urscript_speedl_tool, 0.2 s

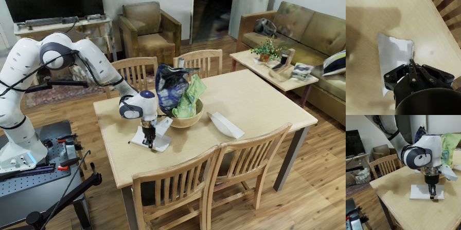R -119 982 962, 0 100 -1, -40 -1 -92, 2. Camera 1010, 0 62 78, 100 0 0

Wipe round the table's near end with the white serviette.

speedl(in_tool([0.001, -0.002, -0.001, 0.00, 0.00, 0.00]), a=5)
rq_move(255)
